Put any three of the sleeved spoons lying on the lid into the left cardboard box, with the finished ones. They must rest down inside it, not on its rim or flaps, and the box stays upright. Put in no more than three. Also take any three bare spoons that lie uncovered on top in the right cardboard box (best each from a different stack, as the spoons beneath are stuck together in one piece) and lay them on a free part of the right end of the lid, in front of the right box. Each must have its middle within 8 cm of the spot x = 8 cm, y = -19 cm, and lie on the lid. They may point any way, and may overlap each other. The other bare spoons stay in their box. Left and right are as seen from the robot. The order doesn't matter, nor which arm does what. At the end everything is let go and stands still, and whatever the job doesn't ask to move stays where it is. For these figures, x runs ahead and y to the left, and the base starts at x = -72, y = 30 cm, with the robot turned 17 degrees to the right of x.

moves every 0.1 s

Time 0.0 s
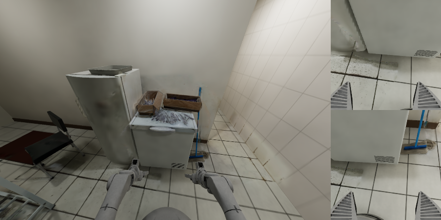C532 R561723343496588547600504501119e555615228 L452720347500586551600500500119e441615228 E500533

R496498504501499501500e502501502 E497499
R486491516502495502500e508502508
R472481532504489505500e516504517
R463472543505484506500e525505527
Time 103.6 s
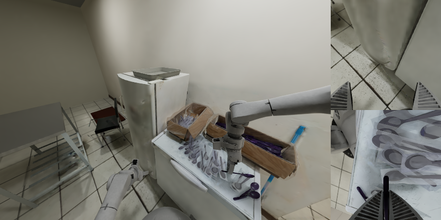C530 R594647314513595473540520590008e622522287 L448710350500586551600500499119e437605231 E500533

R490505431488489499500e498490503
R495500460493494499500e498494503
R499499485497497499500e499497501
R502499497
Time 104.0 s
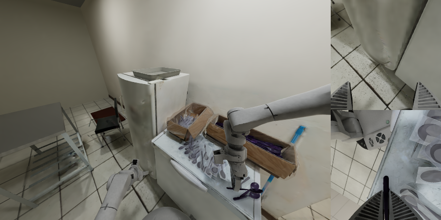C530 R591647299516593465532528590008e621519288 L448710350500586551600500499119e437605231 E500533

R502500499
R502500500
R502500500
R502499500
hold
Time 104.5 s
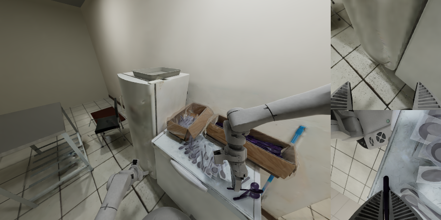C530 R591647299516592465532528590008e621520288 L448710350500586551600500499119e437605231 E500533

hold
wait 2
R501504500504500502500
R502508500508501503500
R500510499511502504500
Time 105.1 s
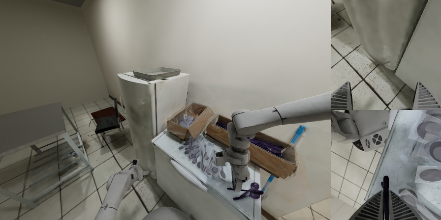C530 R593650299514595472532522592008e625521282 L448710350500586551600500499119e437605231 E500533

R500511499512502504500e517504463
R499511499512502504500e514503463
R496509505512501505500
R495508506509500504500
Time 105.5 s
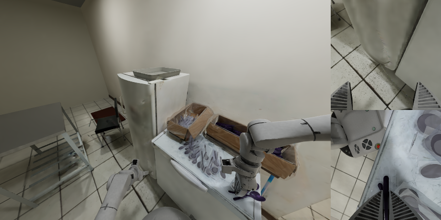C530 R595655297511598486533510594008e630523268 L448710350500586551600500499119e437605231 E500533

R493507507507501503500
R495508503503501502500
R496508501e499499503
R498506501500500501514e499497505
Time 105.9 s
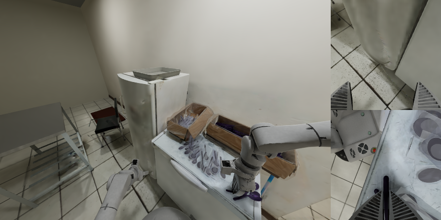C530 R594658299509599490534506594010e631524265 L448710350500586551600500499119e437605231 E500533

R498502500500499500514
R498501499500500500508
R498501498
R499500498
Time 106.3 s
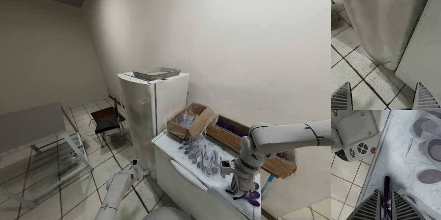C530 R593658299509599490533506594020e630524266 L448710350500586551600500499119e437605231 E500533

hold
R499495499
R500490499
R499487501499500500500
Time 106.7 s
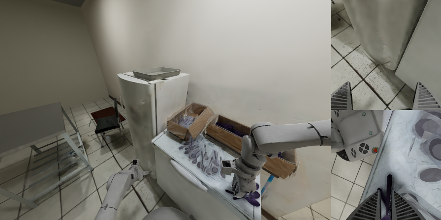C530 R593656298509599489534507594020e630523266 L448710350500586551600500499119e437605231 E500533

R499487503498499500500
R499488502494499498500e493486526
R499488503491499497500e488486538
R501491498488498496500
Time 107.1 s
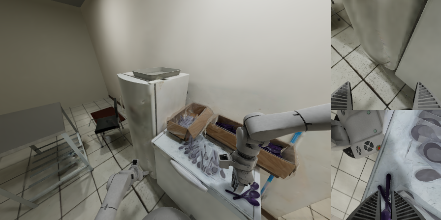C530 R592650300511597480533515593020e627518275 L448710350500586551600500499119e437605231 E500533

R500492496486498496500
R500494498488498496500
R499496499491499497500
R499498499495499498500
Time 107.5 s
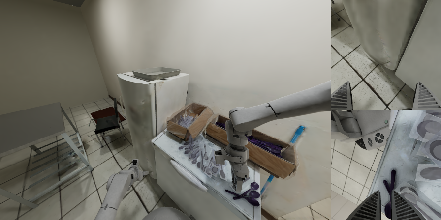C530 R592647299516593466533527591020e621516288 L448710350500586551600500499119e437605231 E500533

Re494496508
R498501499
R499501501
R498500501
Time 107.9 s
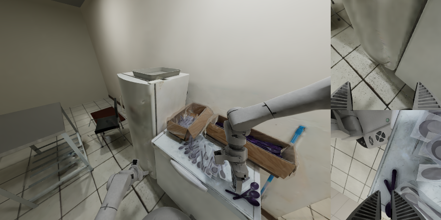C530 R592647299517592465532528590020e619515290 L448710350500586551600500499119e437605231 E500533

R498500501
hold
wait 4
R505494504e500495499
R516477513500500497500e499481497
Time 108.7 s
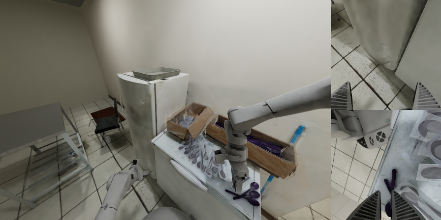C530 R593645299517592465532528590020e619512290 L448710350500586551600500499119e437605231 E500533

R530456524502500493500e496466495
R540440529503500491500e496455489
R543432528503502490500e495452484
R536437522504503491500e495458483
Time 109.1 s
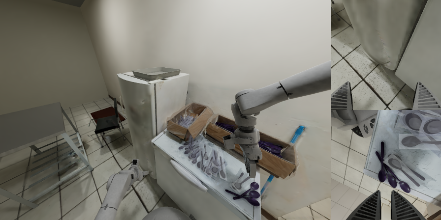C530 R608623308527590466537523590020e618498286 L448710350500586551600500499119e437605231 E500533

R524457515503502494500e497472486
R511480507502501498500e499488493
R503495502
hold
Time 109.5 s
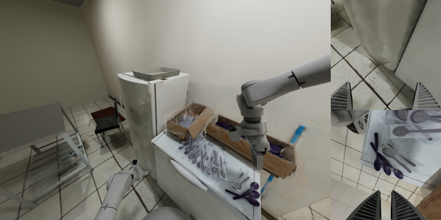C530 R613615310530590467539520590020e617491283 L448710350500586551600500499119e437605231 E500533

hold
hold
R499501501e500501501
R497504507501498502500e501503500
R495509514502496505500e503505499
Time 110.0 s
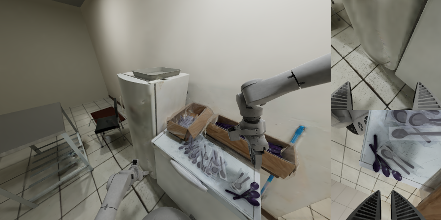C530 R612616313528591469537519591020e618492283 L448710350500586551600500499119e437605231 E500533

R492514521503494507500e505509498
R491517525504492509500e507512497
R489519528504490510500e508514496
R489520530504489511500e509517496
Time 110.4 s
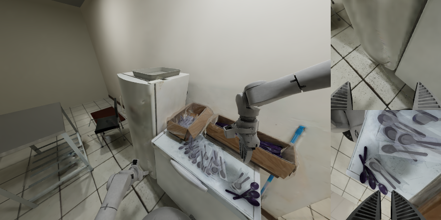C530 R608622325520596478522517596020e620497281 L448710350500586551600500499119e437605231 E500533

R488520530504488512500e509518495
R489519529504486512500e510519493
R492519525504485511500e510520491
R495519519504485510500e510521490
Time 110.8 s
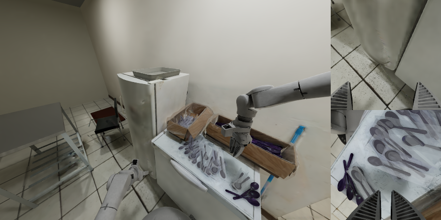C530 R604630337508599488499512599020e624504278 L448710350500586551600500499119e437605231 E500533

R498518513503484509500e510521489
R502518506502484509500e509522488
R505519498500484508500e508522488
R509519490499484506500e507521488
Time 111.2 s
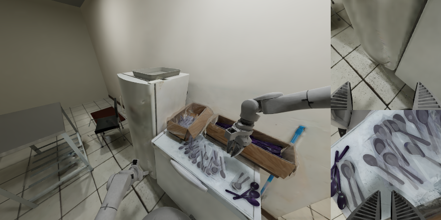C530 R606637340499600492473507596020e628512274 L448710350500586551600500499119e437605231 E500533

R512519485498485505500e506520487
R514518479497485505500e506519487
R515518475497486504500e505517487
R516517472496488503500e504515487
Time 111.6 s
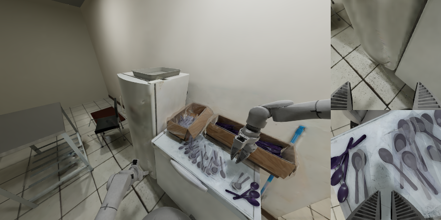C530 R611643332495599489453508588020e630519269 L448710350500586551600500499119e437605231 E500533

R516515471496490502500e503514489
R515513473496491502500e503512490
R512510476496492502500e502510492
R510507481497495501500e501507494
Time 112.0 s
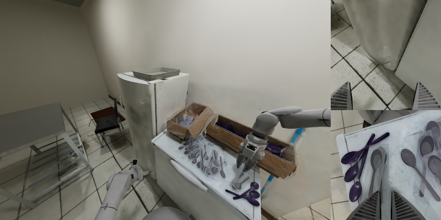C530 R616648323494598483442510581020e631524266 L448710350500586551600500499119e437605231 E500533

R506505487498497500500e501504496
R504503494e500501498
R502501498
R502500499
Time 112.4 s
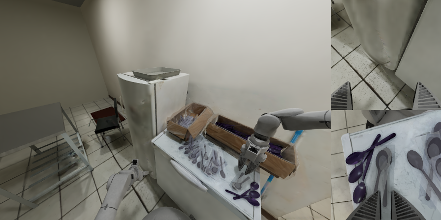C530 R617649321494598482441511580020e631525265 L448710350500586551600500499119e437605231 E500533

hold
hold
R502500499
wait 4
R501506499502501501500
R503511499503501501500
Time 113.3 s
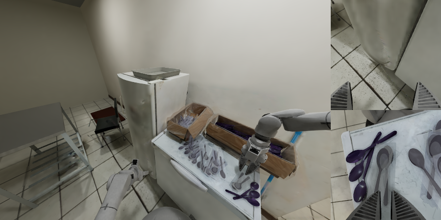C530 R619650321494598483441510580020e631526263 L448710350500586551600500499119e437605231 E500533

R502514499503502502500
R502514499504502502500
R503515496503501502500e501516484
R500513498504501503500e500516485
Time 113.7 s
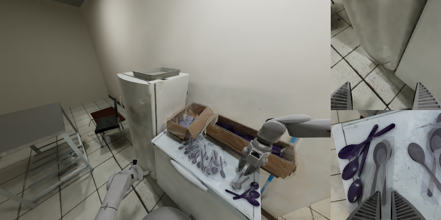C530 R620655321492599489442504581020e631530259 L448710350500586551600500499119e437605231 E500533

R501515493502502502500
R500511498
R500508500
R501508500e500504500
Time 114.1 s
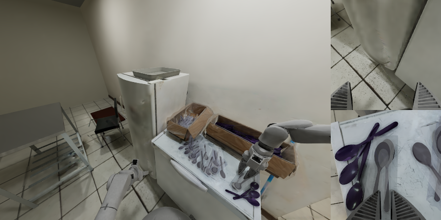C530 R620659321490599491442502582020e631532258 L448710350500586551600500499119e437605231 E500533

R501507501e500505500
R502510494
R502506496500501500495
R501502500501501500495
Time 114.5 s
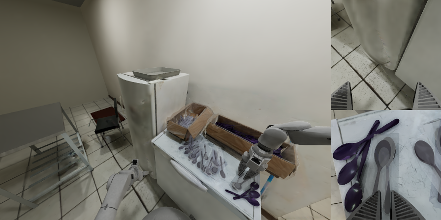C530 R620661319490599491442502582017e631533258 L448710350500586551600500499119e437605231 E500533

R500501501501501500494
R500500501500500500494
R500501501500500500495
R499501500500500500495
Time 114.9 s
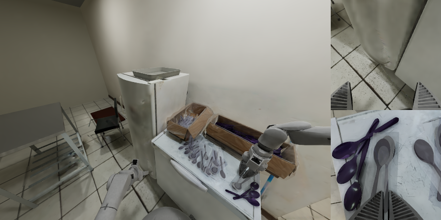C530 R620661320490599491442502582007e631533258 L448710350500586551600500499119e437605231 E500533

R499500500500501500495
R500500500500501500495
R500500500500500500495
R500500500500500500495
R497500500500500500507
